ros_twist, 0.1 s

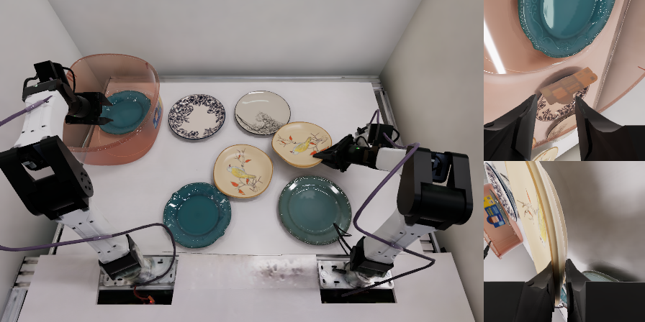R 350 -239 70, 53 60 -60, -44 -42 -80, 8. L 445 437 175, 51 7 -86, 86 1 51, 39. Camera -109 11 854, 49 0 -87, 0 -100 0

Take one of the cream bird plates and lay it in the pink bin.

right_twist: {linear: {x: 0.017, y: 0.073, z: 0.116}, angular: {x: 0.04, y: -0.09, z: 0.00}}
right_gripper: {position: 0.000}
left_twist: {linear: {x: -0.037, y: -0.078, z: 0.070}, angular: {x: 0.04, y: -0.23, z: -0.37}}
left_gripper: {position: 0.044}
